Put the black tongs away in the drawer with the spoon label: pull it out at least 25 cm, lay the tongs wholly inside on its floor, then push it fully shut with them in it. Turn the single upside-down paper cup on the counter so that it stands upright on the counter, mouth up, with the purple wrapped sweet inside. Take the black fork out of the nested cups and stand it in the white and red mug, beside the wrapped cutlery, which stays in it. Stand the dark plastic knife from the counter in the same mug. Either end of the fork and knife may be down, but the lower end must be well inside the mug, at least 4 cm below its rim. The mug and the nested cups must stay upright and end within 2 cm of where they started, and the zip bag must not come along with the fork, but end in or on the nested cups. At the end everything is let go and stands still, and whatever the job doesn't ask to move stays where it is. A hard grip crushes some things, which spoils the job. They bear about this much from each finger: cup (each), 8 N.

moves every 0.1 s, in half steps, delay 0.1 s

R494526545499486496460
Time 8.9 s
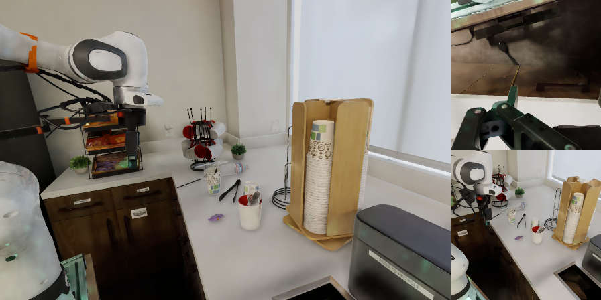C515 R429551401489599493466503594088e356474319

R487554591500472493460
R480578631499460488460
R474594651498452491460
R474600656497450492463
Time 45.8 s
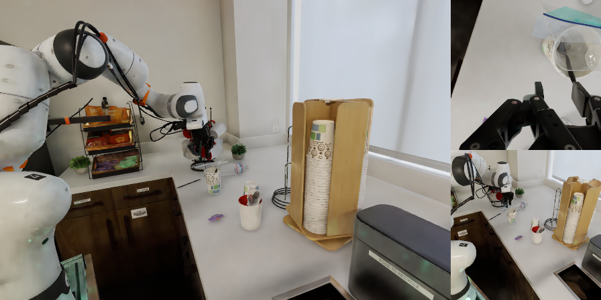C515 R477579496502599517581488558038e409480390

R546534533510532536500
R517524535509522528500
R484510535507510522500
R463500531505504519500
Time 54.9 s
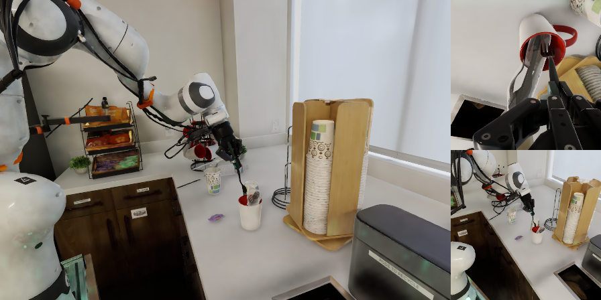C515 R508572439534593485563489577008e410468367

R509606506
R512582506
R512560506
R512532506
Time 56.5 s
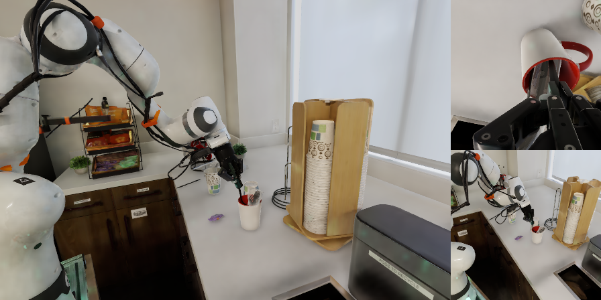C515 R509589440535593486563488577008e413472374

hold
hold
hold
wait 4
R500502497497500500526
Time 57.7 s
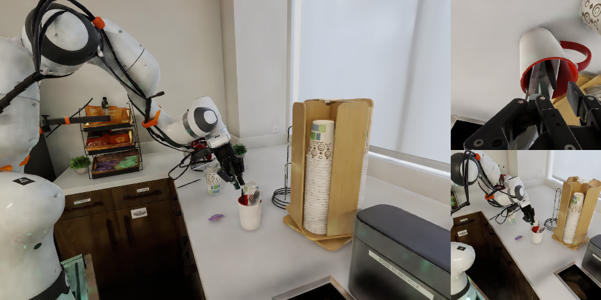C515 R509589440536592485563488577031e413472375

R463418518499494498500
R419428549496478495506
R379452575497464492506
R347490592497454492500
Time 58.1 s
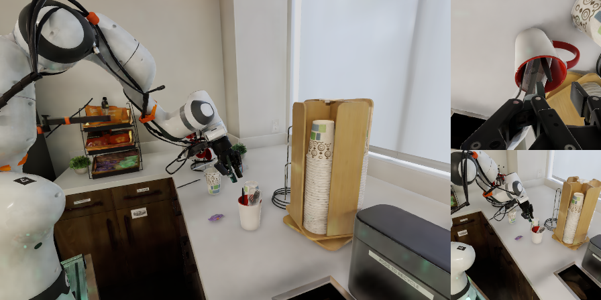C515 R505582446539591486558487581038e411471373

R332522593494450492500
R335536594494448492500
R342540596496446491500
R353542600497444492500
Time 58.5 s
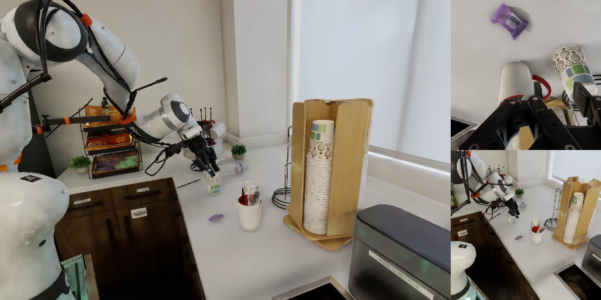C515 R479584464547588495532489594040e405470373

R360546607497444492500
R370554617497442492500
R379560625496440491500
R391564637496440491500
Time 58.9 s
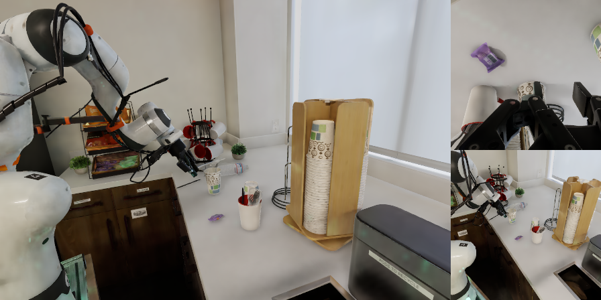C515 R458590481551586507503490599040e401472380

R398568646496438491500
R410572655494436492500
R416576660493432490500
R425580666493432490500
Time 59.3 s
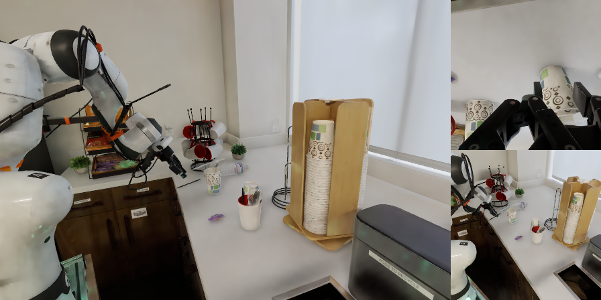C515 R443599501550584521473492596040e399479391

R428582669493432490500
R436578657493436490500
R444570644493442490500
R460554612495454494500
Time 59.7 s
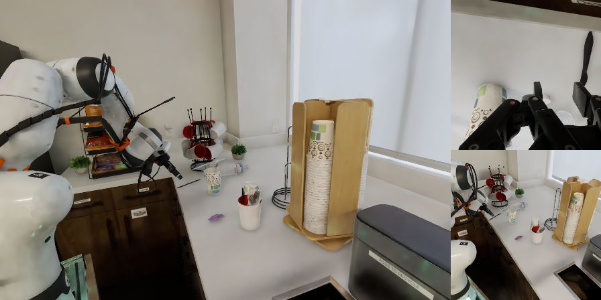C515 R433609519546583531449497586040e399490403

R473538586496464495500
R485520557499476496500
R493508533499484498500
R496502518499488498500
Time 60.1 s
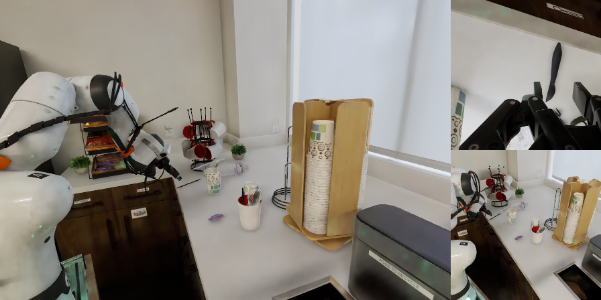C515 R429615531544583536438499578040e399499410

R496500511500490500500
R495500506500490500500
R494502505500492500500
R494502502499492498500
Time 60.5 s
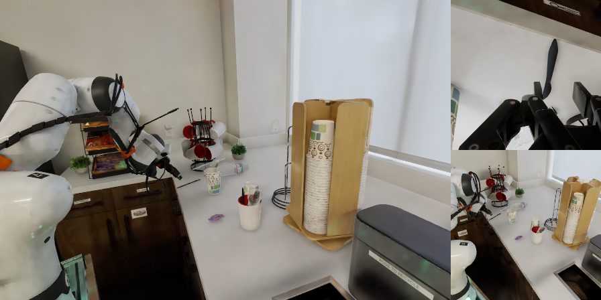C515 R429614533543582537435499576040e399500411

hold
hold
hold
hold
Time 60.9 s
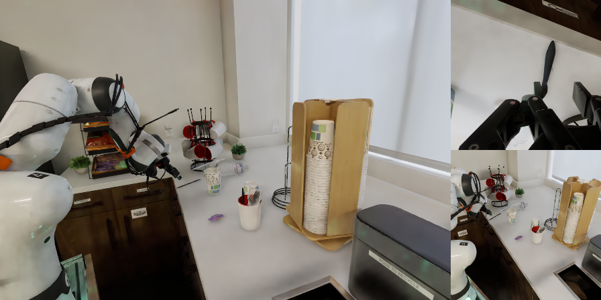C515 R428615533542582538434500575040e400500411

hold
hold
hold
hold
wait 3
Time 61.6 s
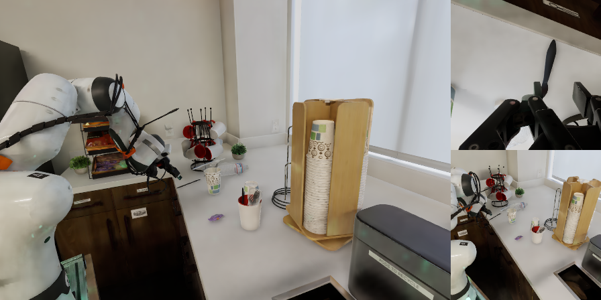C515 R428615533543582538433500575040e399500411

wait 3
R507524502
R513546510
R517562515500502503488
R517570522501502502488
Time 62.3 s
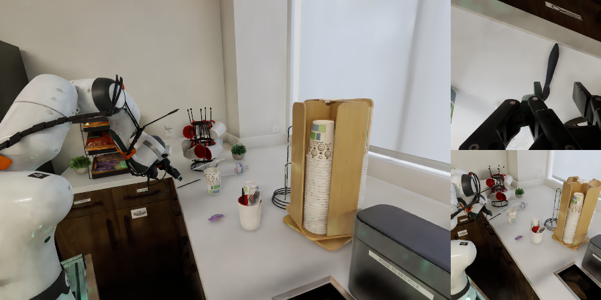C515 R430619532543583537433501574038e399502412

R513558527504502502491
R511546527
R508528527
R505518524
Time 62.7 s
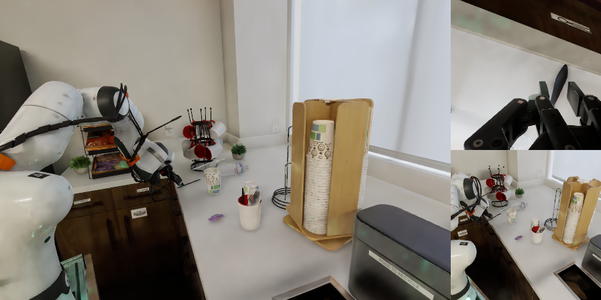C515 R431627533542583537433501574028e400507415

R503510520
R503508518
R504508515
R503508513
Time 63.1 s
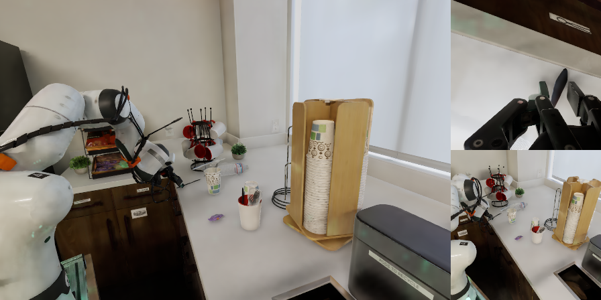C515 R431627534542583537433501574028e400509416

R503508513
R501508512
R501508512
R500508507
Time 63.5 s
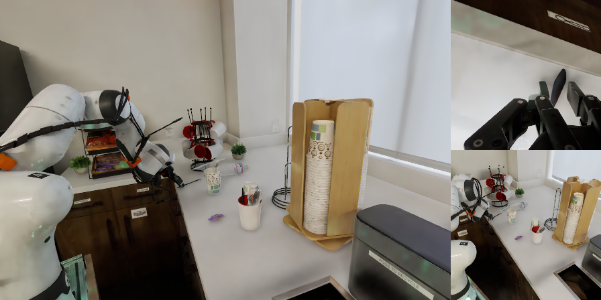C515 R431628535542582538434500575028e400509416

R501504504
R501504502
R500504500498500501471
R500504497498500501471
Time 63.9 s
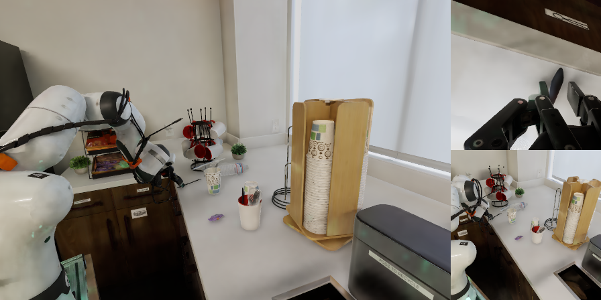C515 R431628536543582538434499575026e400510416

R500506497498500501474
R498500494498500501485
R498470494498500501489
R498440494498500501489
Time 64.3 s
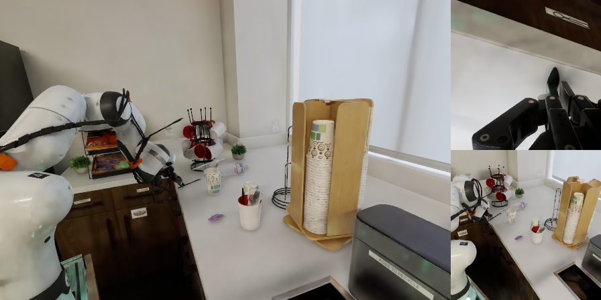C515 R432628536543582538434499575011e400510416

R498420494498500501489
R498404491
R498414484
R496432475491500502490
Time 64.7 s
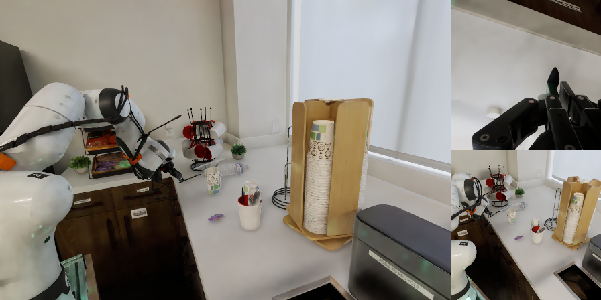C515 R432618539543580541434497575011e401507415

R493458468488498501490
R493476465488498501490
R493484465488498501490
R494486466491500502490
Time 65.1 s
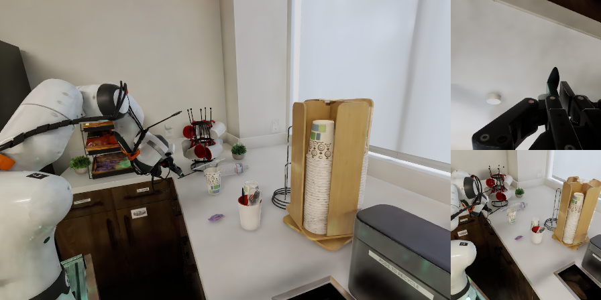C515 R432615539543581541434497575011e401504413

R494484469491500502490
R495482471491500502490
R495482474491498502490
R497484480493498500490
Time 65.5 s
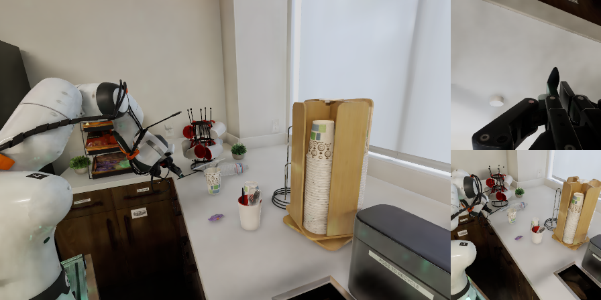C515 R432614537542582539434499575011e401503412

R499492486
R501500494
R502506499
R501508504
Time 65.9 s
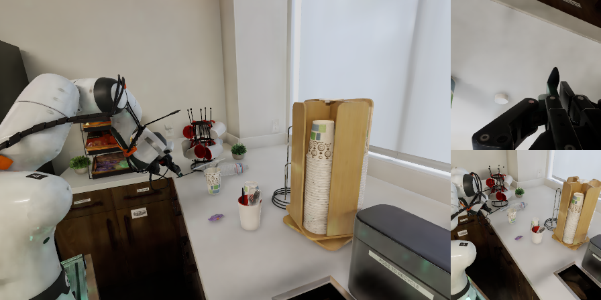C515 R431613534542583537433500575011e401500411

R500506507
R502504509
R502502509
R502502509
R502502509
R502502509
R502502509
R514458479488492491490
R525412448473482481490
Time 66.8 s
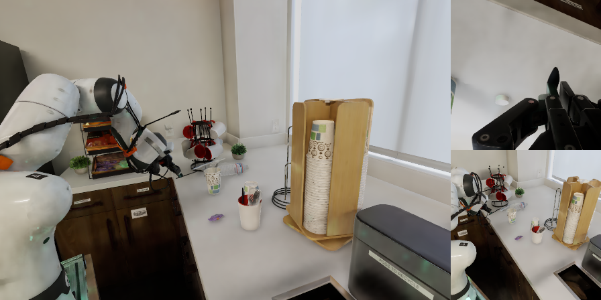C515 R432613534542583537433502574011e401499410

R536368415459476473490
R539338390452472471490
R540330368447470473490
R544338353442468474490
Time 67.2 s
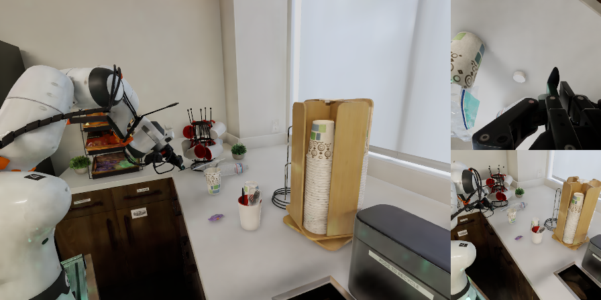C515 R439594526550583525426526562011e402490403

R552352344439468476490
R558366342437468480490
R570380341435470484490
R578390342432470487490
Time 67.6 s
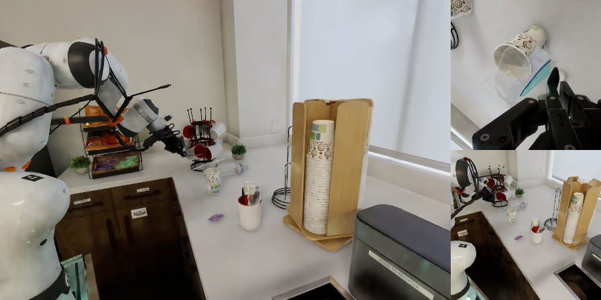C515 R448573507558581507423551538010e401479390

R588404342428472492490
R595416344426474496490
R606432348426476502490
R615444354425476504490
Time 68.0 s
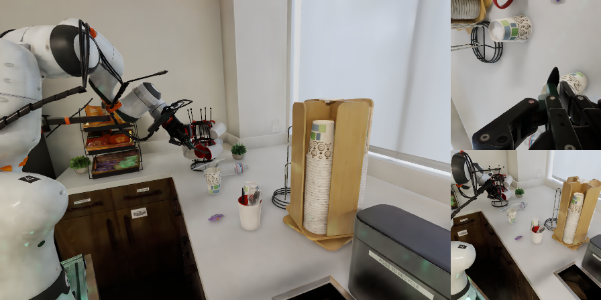C515 R461561488561579487422562510011e402474383

R627456363427478510490
R635462371427478513490
R644472382429478519490
R651480392429478522490
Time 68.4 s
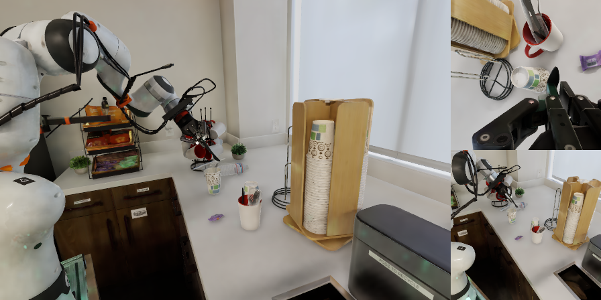C515 R481555464557573462418551473010e406474381

R655490404431478525490
R657498415432480527490
R645504429439482526490
R633504443447486523490
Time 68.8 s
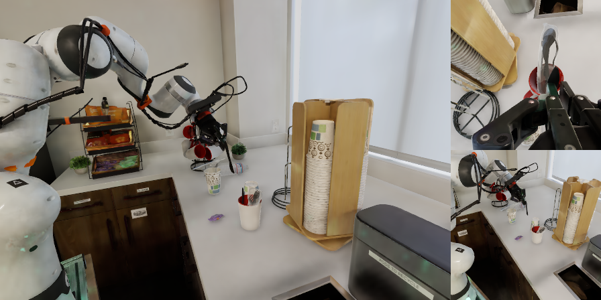C515 R502555448551566445416523451010e413478385

R610502459455488517490
R592496469464490512490
R569490482472492506490
R553486490481494502490
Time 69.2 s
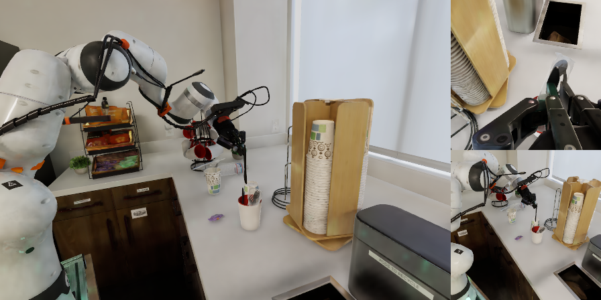C515 R514558442547561436417504444010e420484390

R536482498488498497490
R526480501492498493490
R518478501497500492490
R516480501498500491490
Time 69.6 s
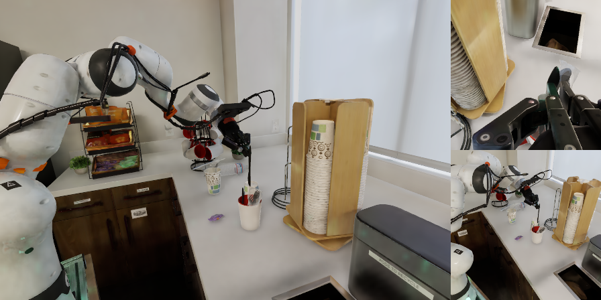C515 R518558441546559433418498443010e422487392

R516510501498500491490
R514544499498500491490
R514576499498500491490
R514598499500500490490
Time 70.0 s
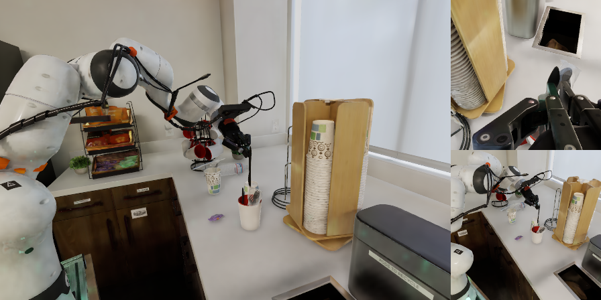C515 R518561441545558433418497443010e423488393

R514608499500500490490
R513606497501500489490
R513598497504500489490
R512590499504500489490
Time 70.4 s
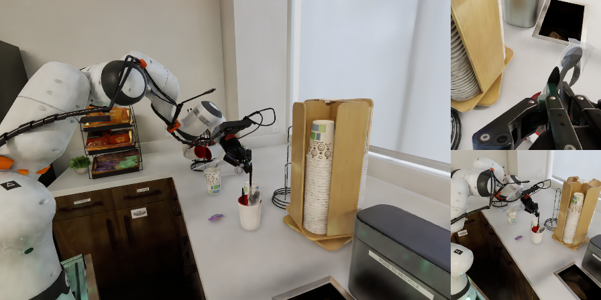C515 R518579441545557431418496443010e426494397

R512566499504500489490
R512546499504500489490
R512524499504500489490
R512508499507500490490
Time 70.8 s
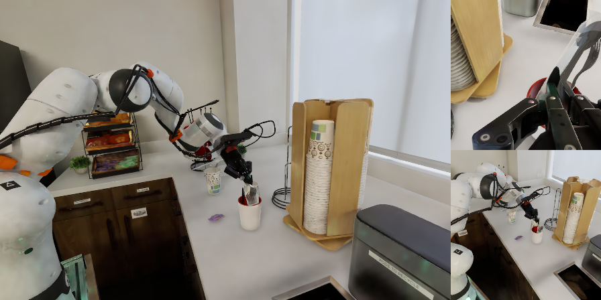C515 R518588441545557431418496443010e427497399

R513498500507498490490
R513496500507498490490
R510496500506500491490
R509496498506500491490
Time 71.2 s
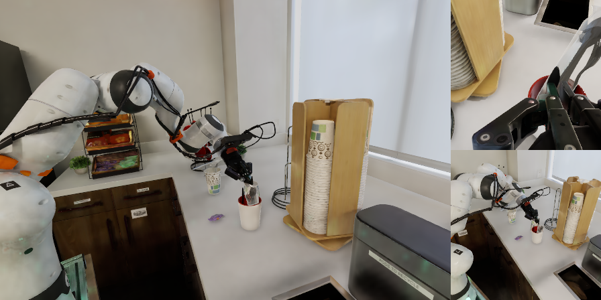C515 R519589441546557431418497443010e428498399

R506496498504500492490
R504496495502500493490
R500496493
R498496494
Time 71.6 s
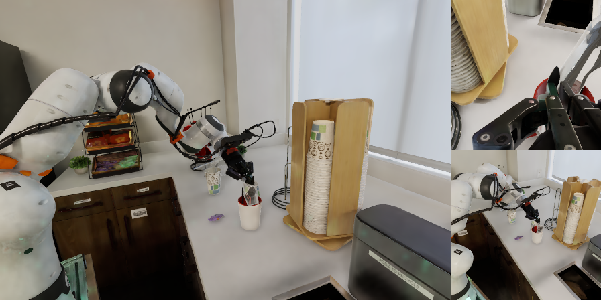C515 R520589441548556432418501443010e428498399

R498496497
R497496500
hold
hold
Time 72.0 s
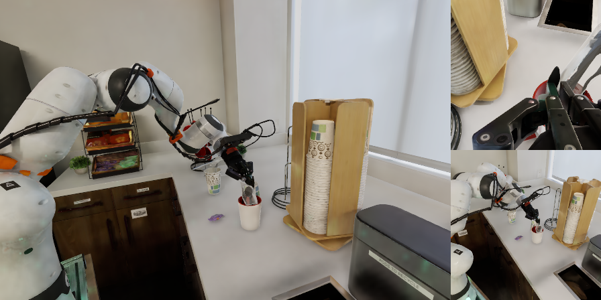C515 R520588441548556432418501443010e427497399

hold
hold
R498502501498498501523
R498502501498498501523
R500502500500500500523
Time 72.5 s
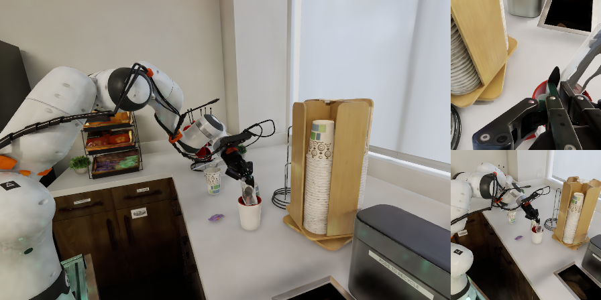C515 R520588441548556432418501443019e427497399

R501500502500500500514
R484468522500496500500
R466438544499492498500
R432460562492468486540
